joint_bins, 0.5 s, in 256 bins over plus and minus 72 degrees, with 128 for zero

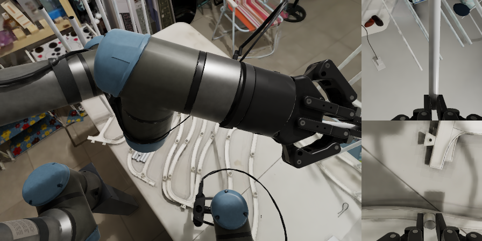R joints -33 -96 -135 -42 81 -75, 353 -80 29, 10 -10 -99, 74 67 0, 18. L joints -96 -78 -116 0 45 -141, 471 -63 550, 64 -75 -19, 72 49 49, 11. Camera 235 -2 774, 28 36 -89, 78 -63 -1

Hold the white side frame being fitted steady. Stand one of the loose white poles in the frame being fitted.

128 128 128 128 128 128 1 123 104 131 184 132 62 0
